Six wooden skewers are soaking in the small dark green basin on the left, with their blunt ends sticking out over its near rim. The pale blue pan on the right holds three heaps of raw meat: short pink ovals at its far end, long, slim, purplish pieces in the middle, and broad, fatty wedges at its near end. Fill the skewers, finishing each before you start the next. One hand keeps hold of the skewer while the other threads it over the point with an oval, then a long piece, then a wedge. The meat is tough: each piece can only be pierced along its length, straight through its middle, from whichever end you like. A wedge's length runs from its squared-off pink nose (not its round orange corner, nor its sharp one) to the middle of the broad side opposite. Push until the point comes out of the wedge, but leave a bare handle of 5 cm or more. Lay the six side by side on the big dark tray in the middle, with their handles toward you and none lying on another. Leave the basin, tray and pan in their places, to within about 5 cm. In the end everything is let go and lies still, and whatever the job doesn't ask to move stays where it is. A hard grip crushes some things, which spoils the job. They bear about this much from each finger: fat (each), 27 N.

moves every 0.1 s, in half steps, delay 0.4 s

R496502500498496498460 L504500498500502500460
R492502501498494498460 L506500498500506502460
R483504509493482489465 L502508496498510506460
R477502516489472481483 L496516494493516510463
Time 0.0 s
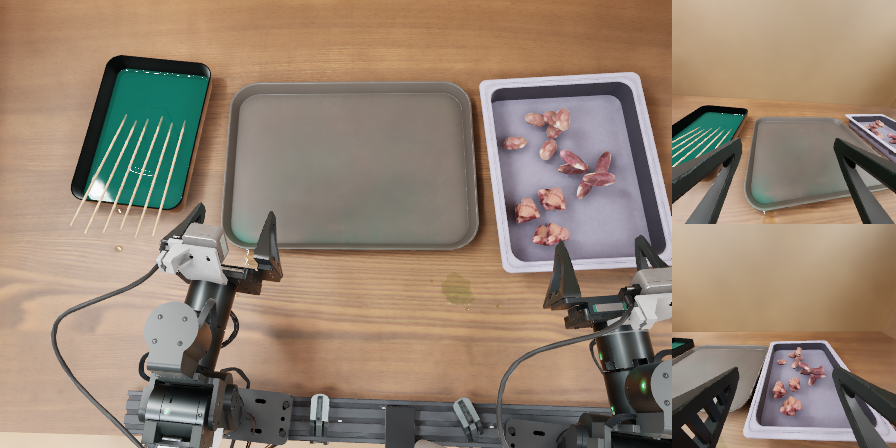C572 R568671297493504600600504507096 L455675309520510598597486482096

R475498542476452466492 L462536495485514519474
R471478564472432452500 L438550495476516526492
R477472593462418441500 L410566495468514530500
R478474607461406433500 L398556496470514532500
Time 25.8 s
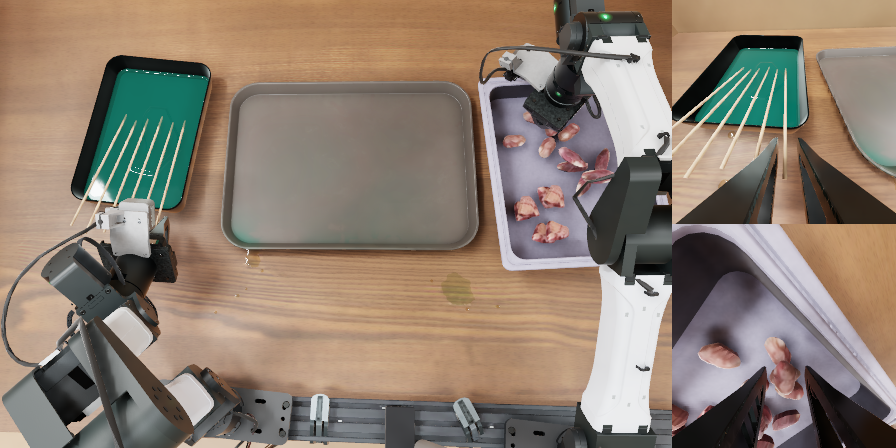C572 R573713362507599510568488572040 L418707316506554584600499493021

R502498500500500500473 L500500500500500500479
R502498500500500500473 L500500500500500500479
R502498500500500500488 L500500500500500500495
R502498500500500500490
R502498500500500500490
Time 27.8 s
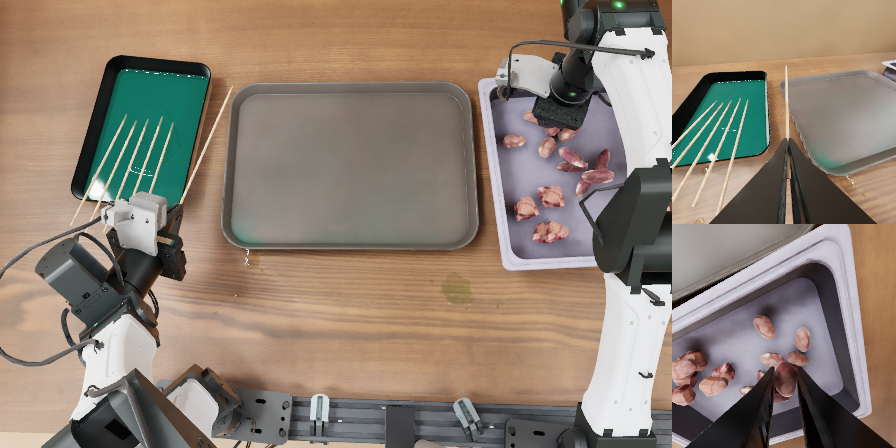C572 R567702353499600505532495595023 L432695317533541585594495466003

R407460425505446510490 L603488462524570504498
R416460447507462509490 L587494464524560502498
R428466472508480507490 L562496473520544502498
R435472485506490506490 L548496480514534499498
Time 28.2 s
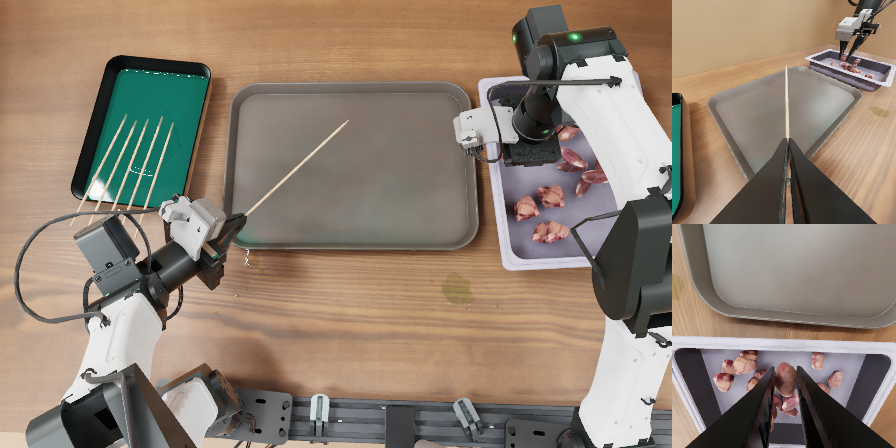C572 R550700335494600496488503599023 L456694312569538561568493427003

R448474494506496506490 L527492492510522499498
R458472501508500507490 L514490499508512499498
R471472508508504507490 L506488506510506499498
R479474510508504507490 L504486506508504499498
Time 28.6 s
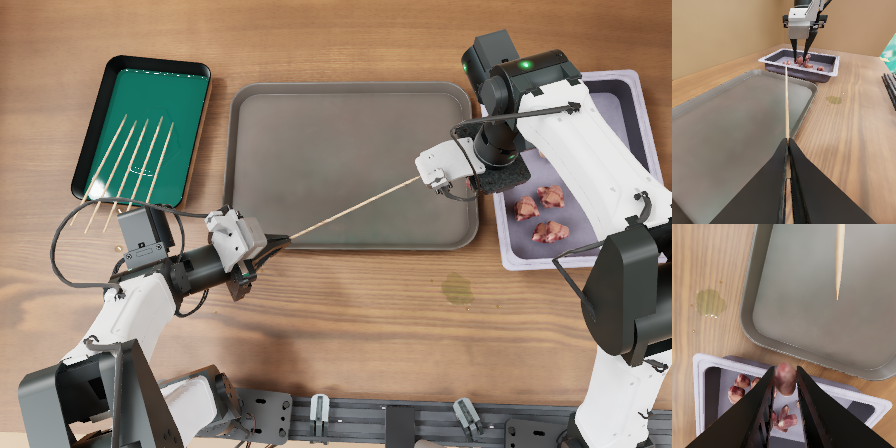C572 R537698327493600494467503594023 L470696304585535539543496410003

R485474513508504507490 L504488506506504498498
R487474511508504507490 L504488506506504498498
R487474511508502505490 L504488506506504498498
R487474511506502504490 L502490506
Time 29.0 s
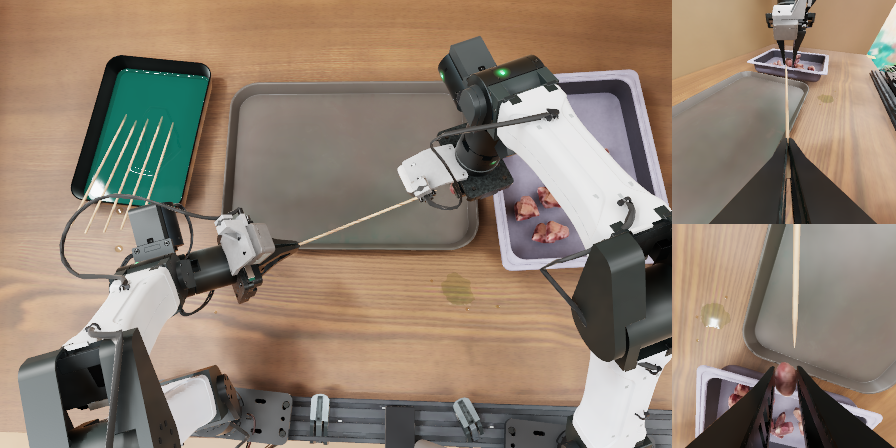C572 R532698325493600494464503593023 L472696303587535534538496407003

R489478509506502504490 L500494504
R494486504
R498492498
R500494498
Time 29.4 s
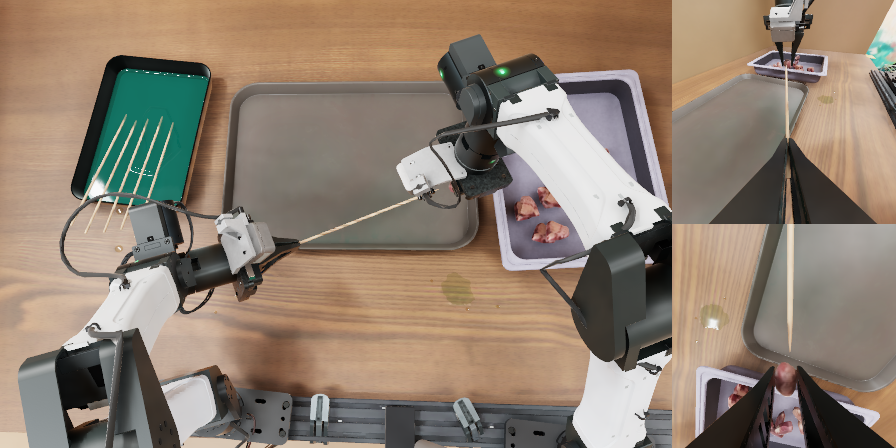C572 R531697326492600495465502594023 L472695304588534534536498407003

R500494498
R500494498
R500494500
R500494500
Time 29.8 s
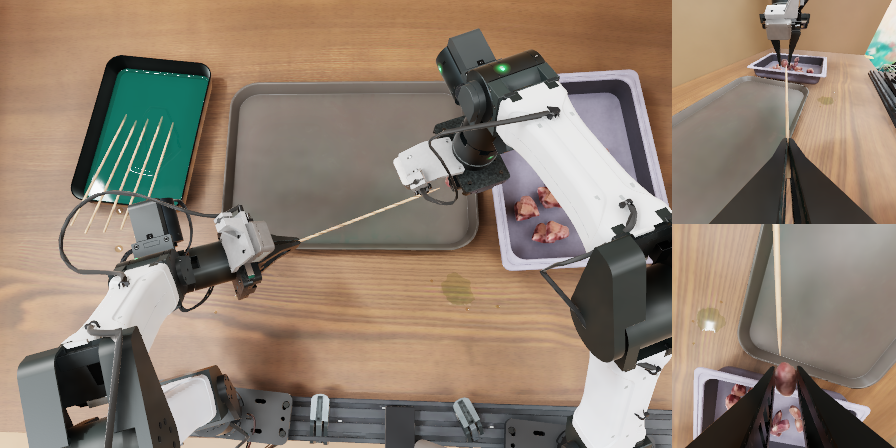C572 R530695327491600497466500594023 L473695304588533533536499407003

R500494500
R500496500
hold
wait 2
R500500498
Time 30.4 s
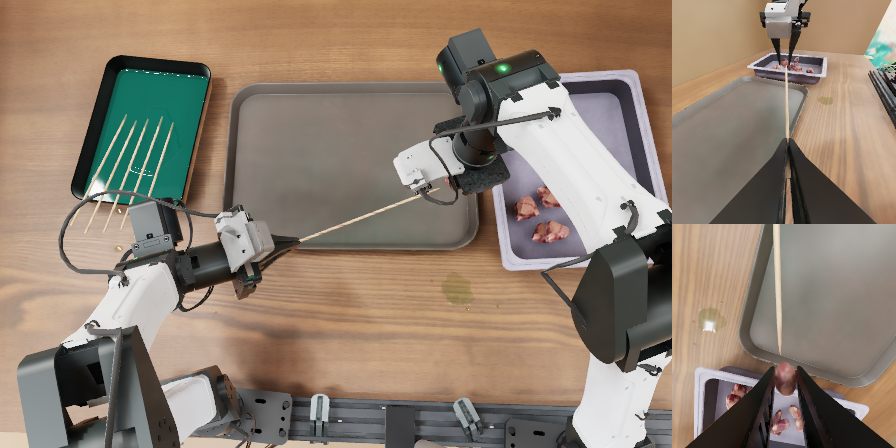C572 R530695327490600497466499594023 L473695304588533533536499407003

R500502498
R502502496
R502506496
R502506496
R502510494
R502510494
R502510494
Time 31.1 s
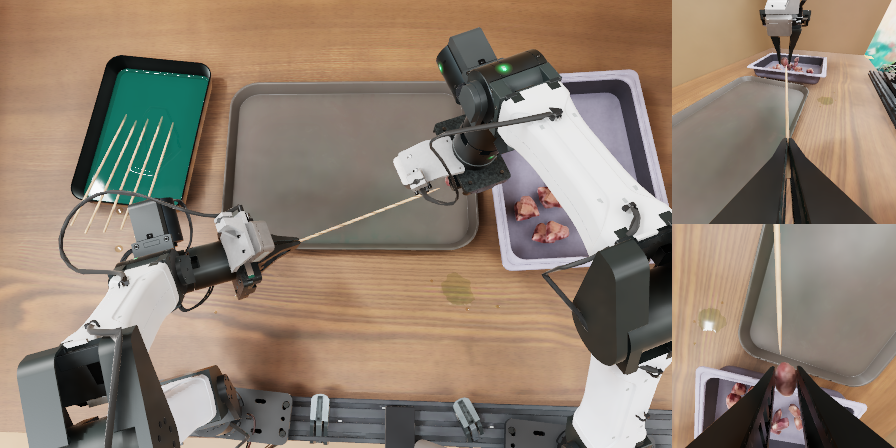C572 R530694327490599498466499594023 L473695304588533533536499407003

R503510492
R502508494
R502506498
hold
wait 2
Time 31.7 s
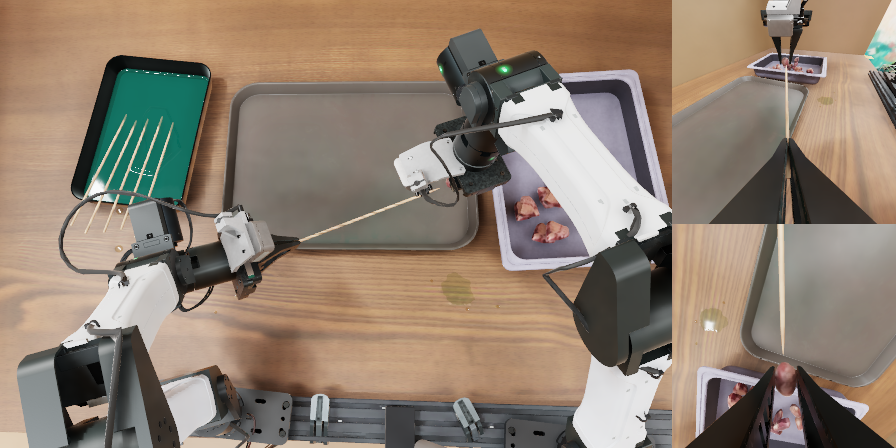C572 R530694326491600497466499594023 L473695304588533533536499407003

hold
R498500500
R498500500
R494500498
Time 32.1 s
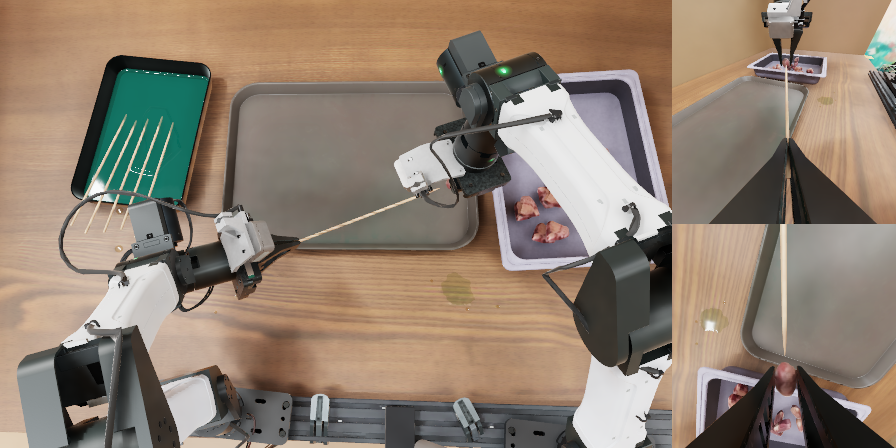C572 R530695326491600497466500594023 L473695304588533533536499407003

R490500497
R488500495
R488500495
R484500495500504500490
R479500492500506500490
R461496485498512500490
R444494478498516502490
R424494470498514502490
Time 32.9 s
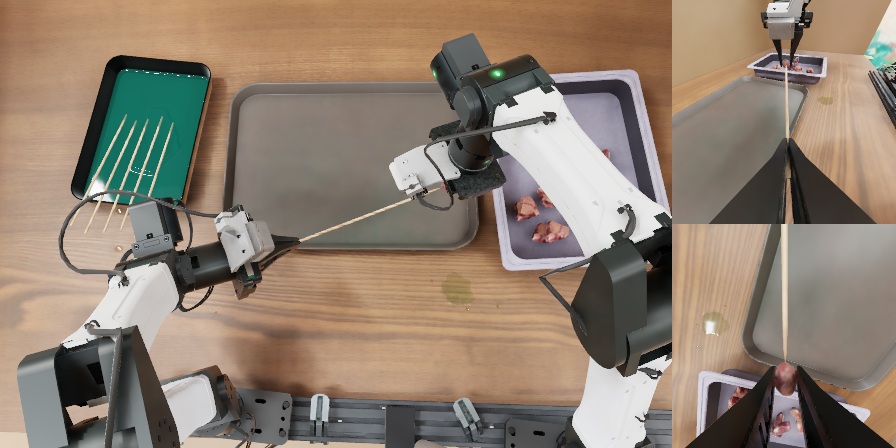C572 R529695325491600497465500594023 L473695304588533533536499407003

R412494467500510502490
R396494466500506504490
R377492461497502508490
R373494460495500512490
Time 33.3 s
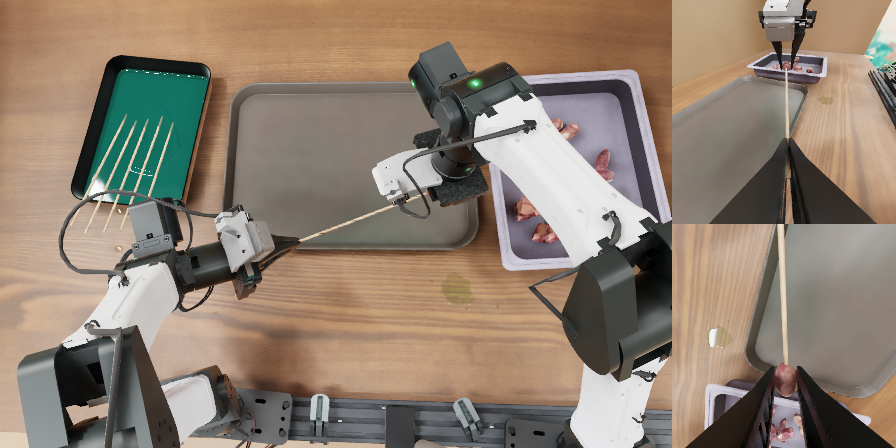C572 R522695322491600497469500595023 L473695304588533533536499407003

R377502461493498514490
R394508464491498515490
R406508467489496515490
R424506472489496515490
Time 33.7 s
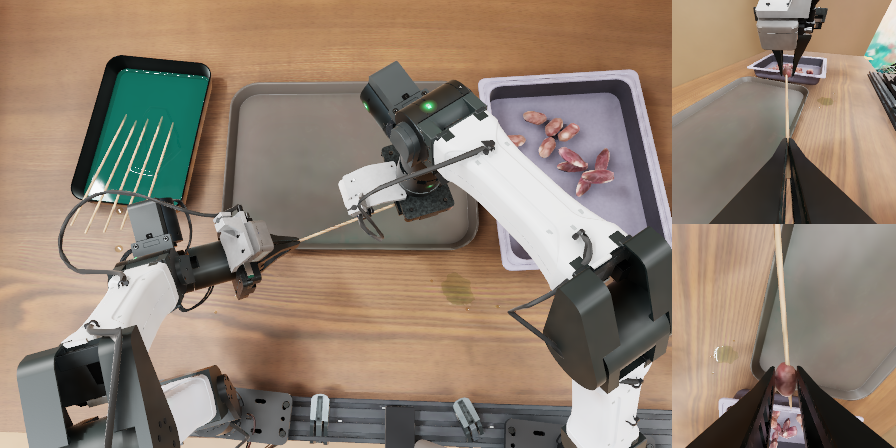C572 R512694318496600501472498596023 L472694304589532533536498407003

R437506479489496513490
R445506482489496513490
R449506484489496513490
R453504484489496513490
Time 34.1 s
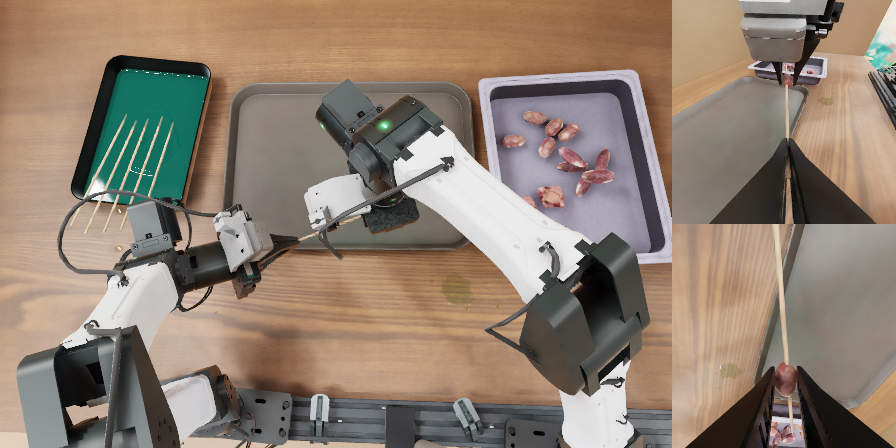C572 R502694315496600502471497596023 L472695304588533534536499407003

R455506485491496511490
R459506487491496511490
R461506487491496511490
R461506489491496511490
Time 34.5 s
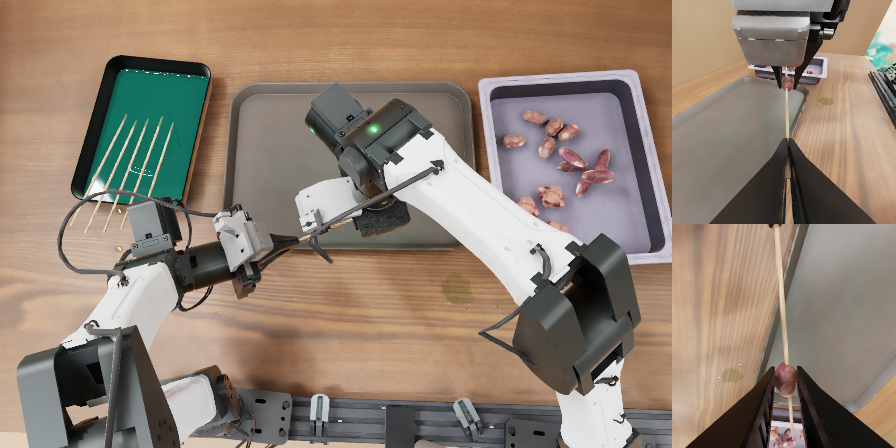C572 R499694314495600502471497596023 L472695304588533534536499407003

R461506489491496511490
R465504489493496510490
R471500490493498510490
R477496490495498510490 L502498496
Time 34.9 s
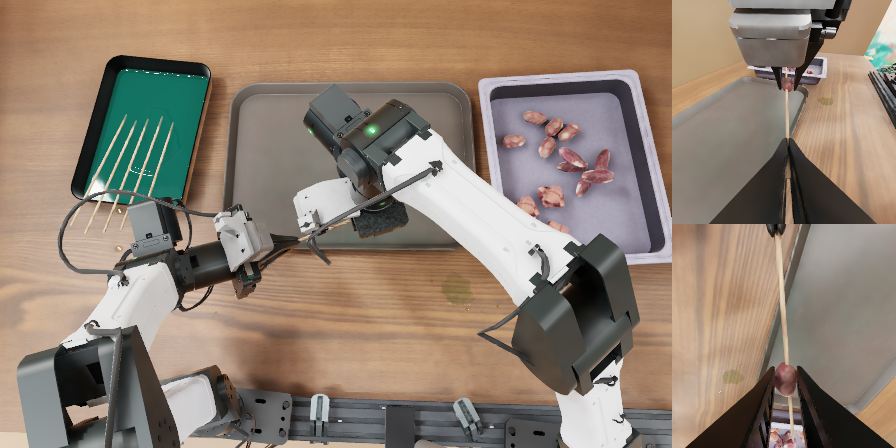C572 R498694313495600501471498596023 L472695304588533533536499407003

R483496491495498508490 L502496498
R486496493498498506490 L502496498
R490498495 L502498498
R494498498
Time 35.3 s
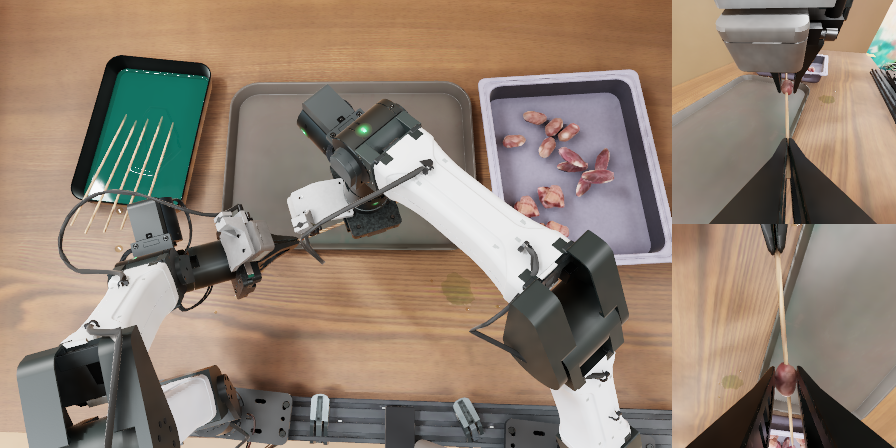C572 R496695313493600499471499596023 L472695304588534534536499407003

R496500498
hold
hold
hold
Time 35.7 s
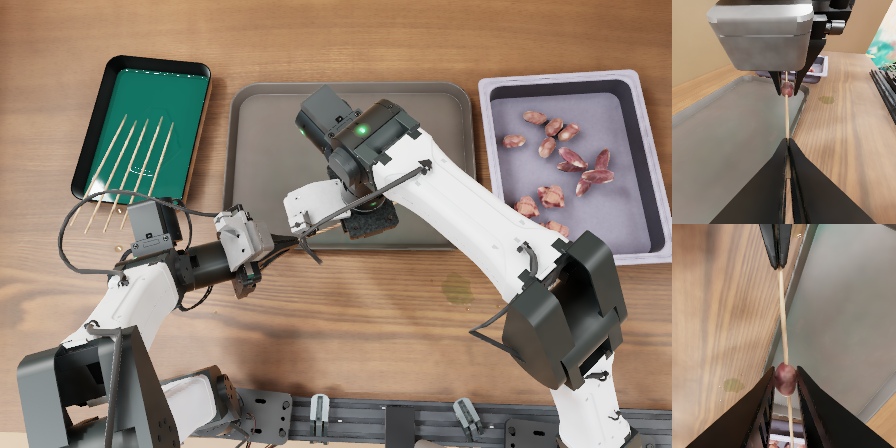C572 R495694312491600497470500596023 L472695304588534534536499407003

hold
hold
hold
R504500502
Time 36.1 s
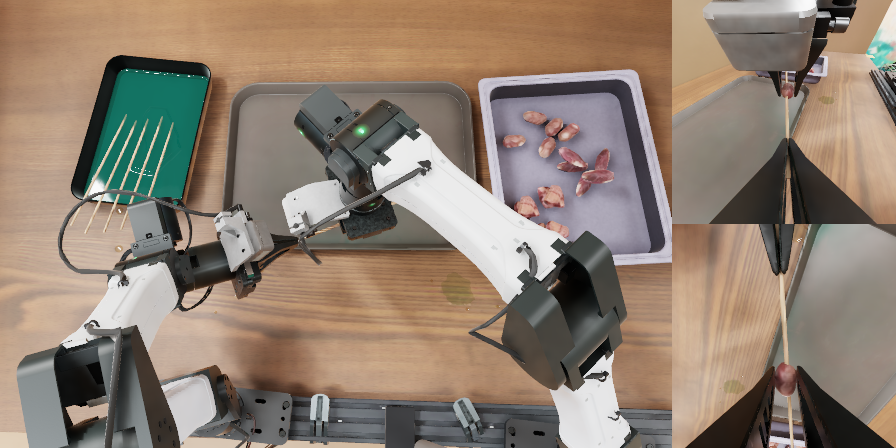C572 R494694312490599497470500595023 L472695304588533534536499407003

R504500502
R504500502
R504500502500500498522
R504500502500500498522
R512502505502502494514
R531506520507506488500 L496500502
R536508525507506486500 L496500502
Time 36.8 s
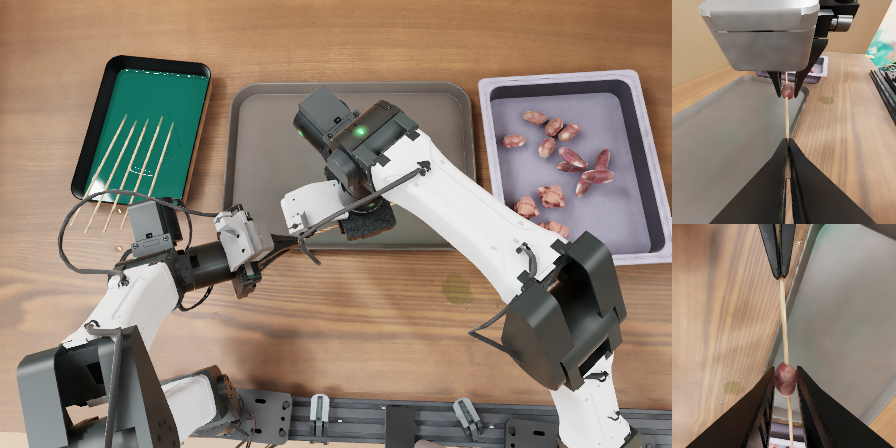C572 R493694311489599496470500595027 L472695304588533533536499407003

R534508523507506486500 L496500502
R531506520507504488500
R525504516505502492500
R525488512502500494500
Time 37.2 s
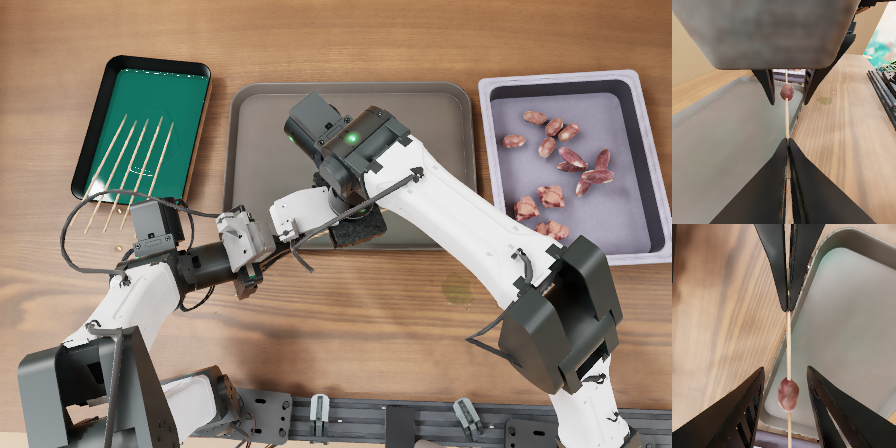C572 R489694309485599494467501594044 L473695304589533532535499406003

R527472508
R559458518502502494500
R586448533506504494500
R627458542509510491500
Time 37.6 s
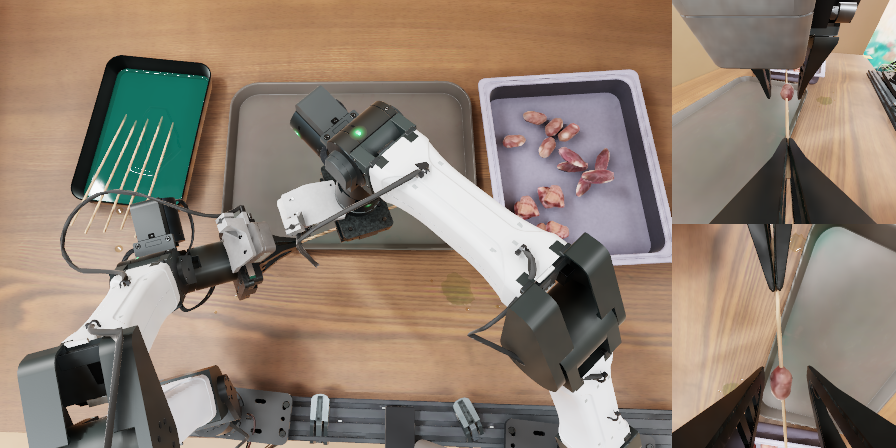C572 R493694312488599497469499595044 L473695304589533532535499406003

R653464544513514489500
R668482537509516485500
R668494533507514483500
R666500535507512483500
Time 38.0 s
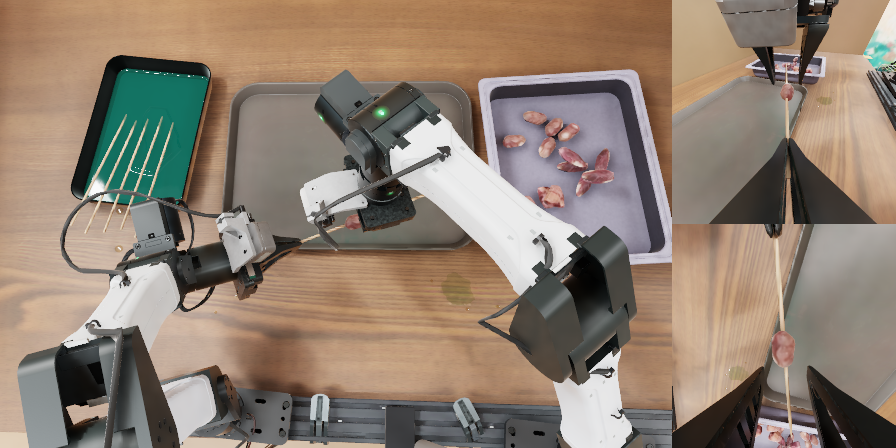C572 R503691315493600495474503596044 L473695304589533532535499406003

R666500533505512482500
R666496535505510482500
R666496535505510482500
R664498532503510484500
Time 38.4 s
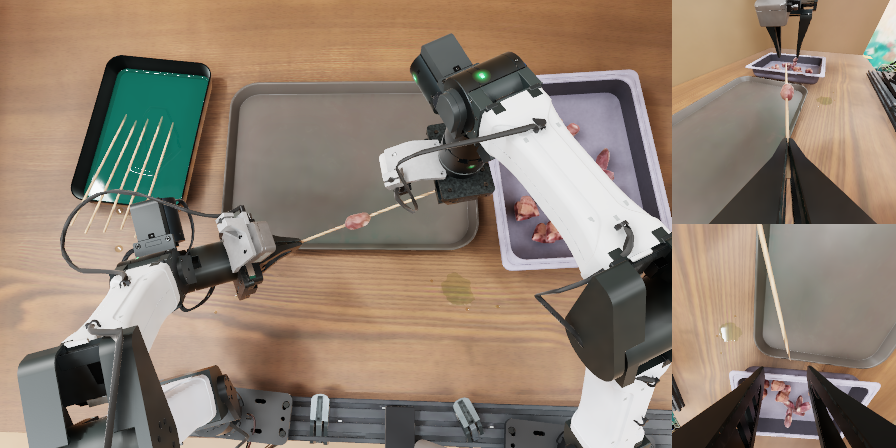C572 R534690324501600498489502599044 L473695304589533532535499406003

R662500534503510484500
R648506537501508486500
R635516538499508486500
R586536525497502490500
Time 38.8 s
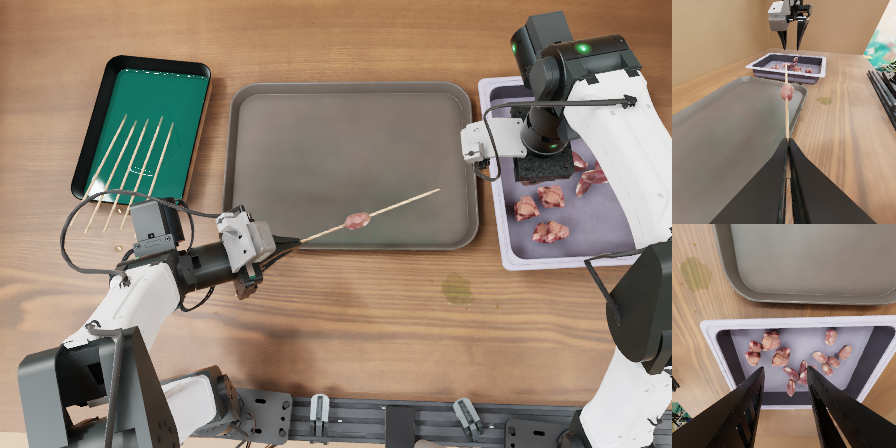C572 R559690329508600499500501600044 L473695304589533533535499406003

R543546515496500494500
R512536507
R498530498496496500500
R497526492494496500500
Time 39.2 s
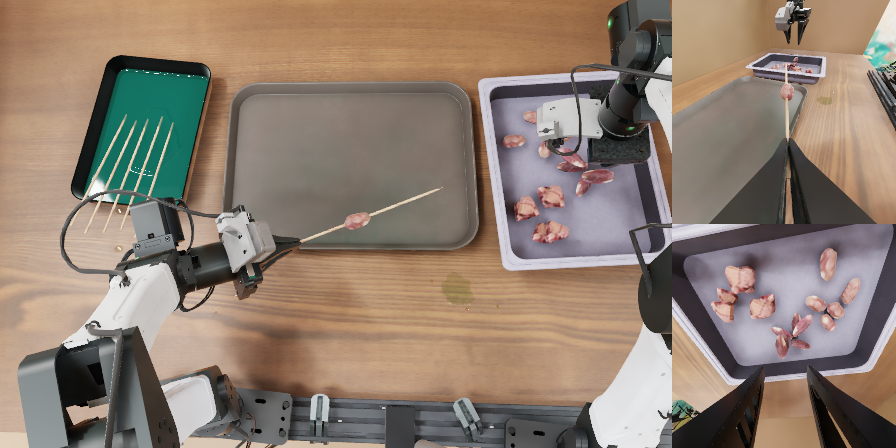C572 R584691335515599500510498599044 L473695304589533533535499406003

R497524490492496499500
R497520492494496500500
R497520492494496500500
R496518494494496500500
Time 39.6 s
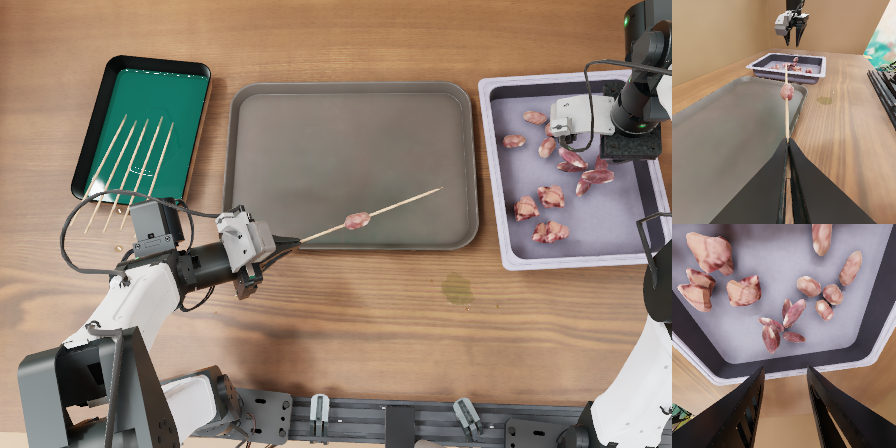C572 R588693338516599502511496599044 L473695304589533533535499406003

R496512496
R496508498
R496504498
hold
